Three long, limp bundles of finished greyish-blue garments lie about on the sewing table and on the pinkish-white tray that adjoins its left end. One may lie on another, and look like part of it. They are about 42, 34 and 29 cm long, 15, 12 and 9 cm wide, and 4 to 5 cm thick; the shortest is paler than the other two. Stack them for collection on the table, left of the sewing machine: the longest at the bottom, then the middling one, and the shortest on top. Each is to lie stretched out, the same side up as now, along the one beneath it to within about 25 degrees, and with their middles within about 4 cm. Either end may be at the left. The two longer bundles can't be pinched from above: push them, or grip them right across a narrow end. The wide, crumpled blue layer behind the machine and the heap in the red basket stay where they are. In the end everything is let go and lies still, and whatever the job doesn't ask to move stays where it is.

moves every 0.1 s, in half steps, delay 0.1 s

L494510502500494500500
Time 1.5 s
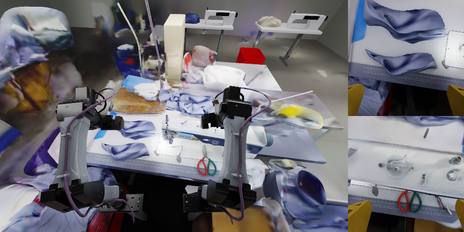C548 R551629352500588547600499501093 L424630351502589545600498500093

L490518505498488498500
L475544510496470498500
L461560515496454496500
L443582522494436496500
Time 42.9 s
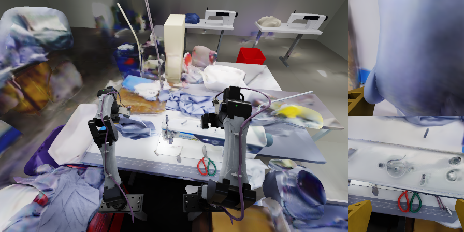C548 R551629352500588547600499501093 L402683406490599512505513401061

L504502496
L504502496
L504502496
L504502496
L502502496
L502502496
L502500496
L502500496
L502500496
L502500496
hold
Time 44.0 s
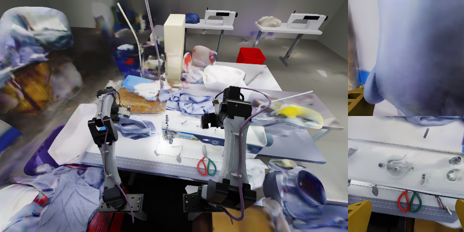C548 R551629352500588547600499501093 L402683406491599512505512401061

hold
hold
hold
hold
L500500500500500500533
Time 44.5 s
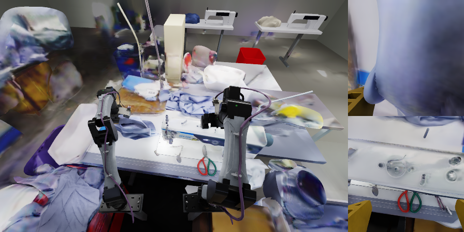C548 R551629352500588547600499501093 L402683406491599512505512401063

L500500500500500500533
L500500500500500500527
hold
L498506500
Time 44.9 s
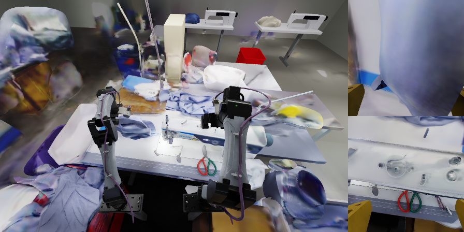C548 R551629352500588547600499501093 L402682406492599512505513401092

L498506500
L498506500
L500494500502500502500
L500482500504500502500
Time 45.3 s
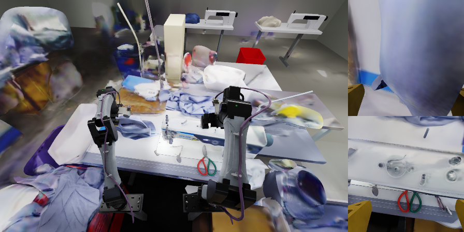C548 R551629352500588547600499501093 L402682406492599512505512401092

L500444500514500501500
L500408502524500500500
L506376496532496494500
L509362491535494488500
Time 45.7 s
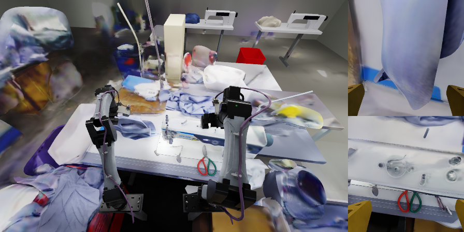C548 R551629352500588547600499501093 L403672404492598518505519402092

L515380483528480470500
L522406472519466453500
L530422468512456437500
L538424461509452431500
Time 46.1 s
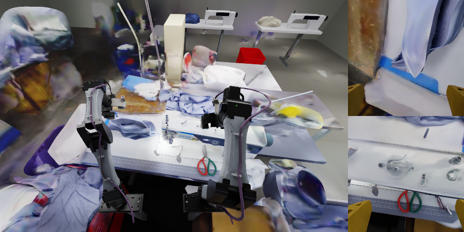C548 R551629352500588547600499501093 L404655400505595530521529406092

L544416461511452431500
L546408463514454433500
L542422469512462441500
L537442478509468447500
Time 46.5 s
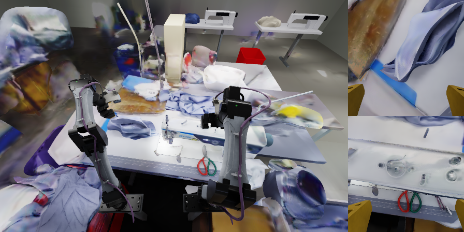C548 R551629352500588547600499501093 L409642392524589539549524416092

L527468490503476460500
L520482501502482468500
L511488509503488480500
L507492510503492486500
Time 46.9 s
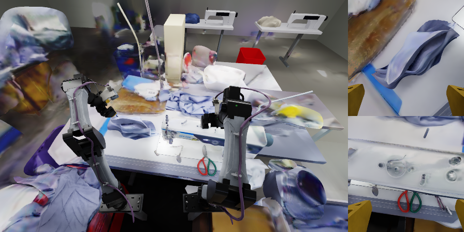C548 R551629352500588547600499501093 L412638390533584542560516421092

L503492510505494492500
L501494510506496494500
L501494510506496496500
L499492512506498496500
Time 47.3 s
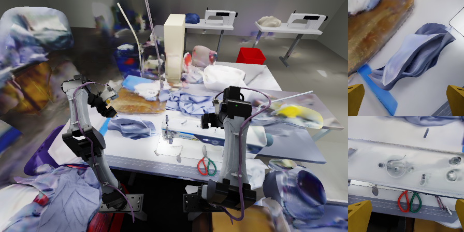C548 R551629352500588547600499501093 L413638389535584542561513422092

L499492512506498498500
L497492512506498498500
L497494512
L497496510
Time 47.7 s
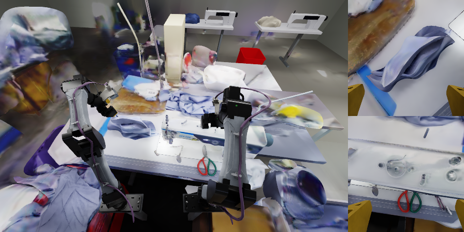C548 R551629352500588547600499501093 L413638390536583543562513423092

L496498506
L498498504
hold
hold
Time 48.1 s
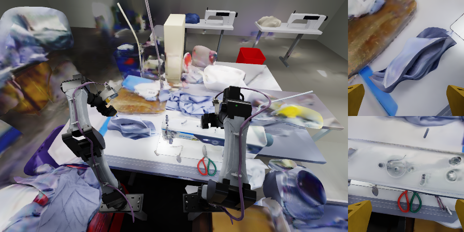C548 R551629352500588547600499501093 L413637390536582544563514423092

hold
hold
hold
hold
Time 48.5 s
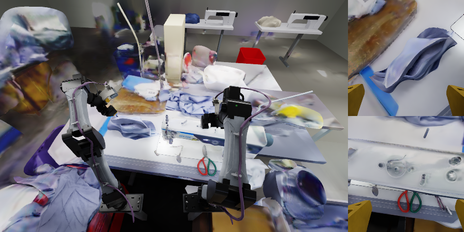C548 R551629352500588547600499501093 L413637391536582544563514423092

hold
hold
hold
hold
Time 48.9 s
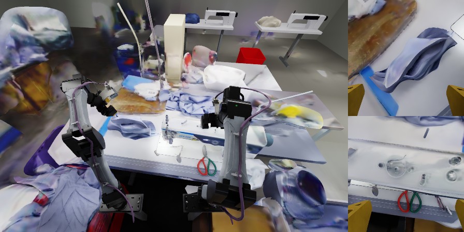C548 R551629352500588547600499501093 L413637391536582544563514423092

hold
hold
hold
hold
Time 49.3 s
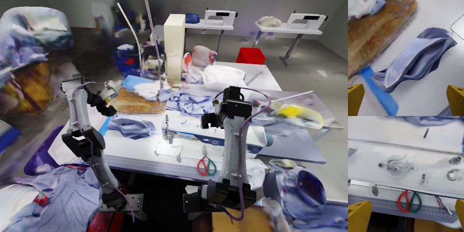C548 R551629352500588547600499501093 L413637391536582544563514423092

hold
hold
hold
hold
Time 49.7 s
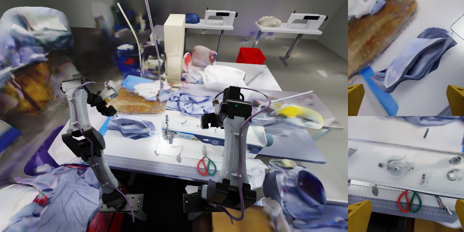C548 R551629352500588547600499501093 L413637391536582545563514423092

done
